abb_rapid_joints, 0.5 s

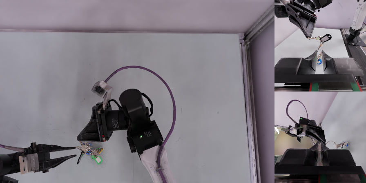R joints 22 112 87 -7 -69 37, 354 19 230, -7 98 -19, 41 -15 -90, 7. L joints -17 88 35 52 61 0, 302 57 188, 20 -98 0, -98 -20 1, 17. Camera 322 -140 1016, 20 0 -98, 2 -100 0
T_ROB_R: MoveAbsJ [22.4,112.1,87.2,-6.9,-68.9,36.9], vmax, fine, tool0;
T_ROB_R: g_MoveTo 6.7;
T_ROB_L: MoveAbsJ [-17.2,88.3,35.2,51.7,61.0,0.1], vmax, fine, tool0;
T_ROB_L: g_MoveTo 16.8;

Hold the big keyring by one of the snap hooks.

T_ROB_R: MoveAbsJ [22.5,103.3,74.0,17.7,-69.7,30.1], vmax, fine, tool0;
T_ROB_R: g_MoveTo 0.0;
T_ROB_L: g_MoveTo 16.6;
